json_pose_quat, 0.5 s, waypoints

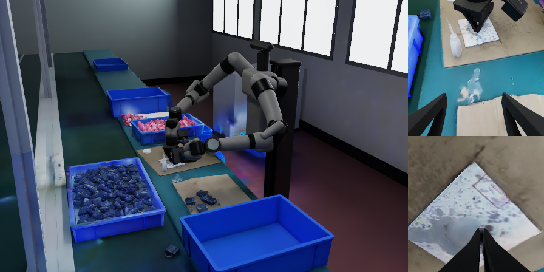R 448 -57 24, 0 -1 -100, 53 85 -1, 3. L 465 182 136, -4 -84 -54, -100 5 0, 57. Camera 898 1707 817, -31 -89 -34, -94 33 0
{"right": {"position": [0.448, -0.057, 0.024], "rotation": [0.001, 0.274, 0.962, -0.004], "gripper": 0.003}, "left": {"position": [0.465, 0.182, 0.136], "rotation": [0.346, 0.605, -0.636, 0.332], "gripper": 0.057}}

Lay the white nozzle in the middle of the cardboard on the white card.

{"right": {"position": [0.447, -0.057, 0.021], "rotation": [0.000, 0.269, 0.963, 0.000], "gripper": 0.000}, "left": {"position": [0.463, 0.181, 0.135], "rotation": [0.345, 0.605, -0.636, 0.332], "gripper": 0.058}}
